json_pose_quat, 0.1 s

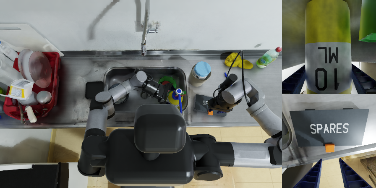R 228 -379 217, -1 0 -100, -22 -98 0, 41. L 331 -189 113, -30 -84 -45, 94 -34 0, 88. Camera -18 29 1218, 33 0 -94, -1 -100 0
{"right": {"position": [0.228, -0.379, 0.217], "rotation": [0.001, -0.994, 0.110, 0.003], "gripper": 0.041}, "left": {"position": [0.331, -0.189, 0.113], "rotation": [0.302, 0.697, 0.491, -0.427], "gripper": 0.088}}

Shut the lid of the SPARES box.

{"right": {"position": [0.228, -0.379, 0.218], "rotation": [0.003, -0.994, 0.110, 0.002], "gripper": 0.042}, "left": {"position": [0.331, -0.189, 0.115], "rotation": [0.303, 0.697, 0.489, -0.428], "gripper": 0.048}}
